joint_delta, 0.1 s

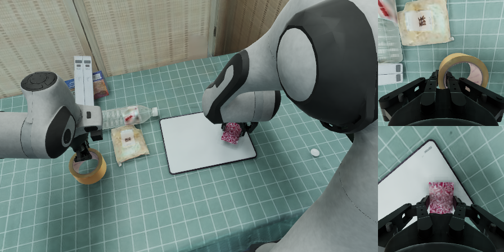R joints 13 10 -16 -150 11 160 -20, 428 -286 47, 0 2 -100, -62 -78 -1, 52. L joints 22 9 -28 -147 12 157 32, 454 189 74, 3 1 -100, -100 5 -3, 15. Camera -8 4 803, 54 -16 -83, -28 -96 1

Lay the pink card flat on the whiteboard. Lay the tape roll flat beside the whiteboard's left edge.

R506522505509499513519460 L491541516516536495482485
